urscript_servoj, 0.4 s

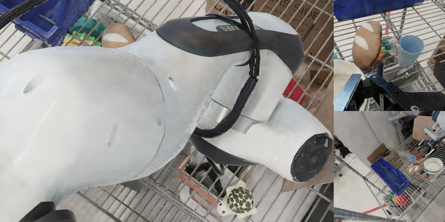R joints -11 54 -2 -90 75 123 39, 715 13 81, 32 74 -59, 94 -34 8, 78. Camera 323 -244 912, 32 26 -91, 62 -78 0
servoj([-0.1880, 0.9368, -0.0373, -1.5727, 1.3121, 2.1509, 0.6856])
rq_move(31)

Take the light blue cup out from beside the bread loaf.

servoj([-0.2243, 1.0148, -0.0185, -1.4748, 1.3348, 2.0884, 0.7729])
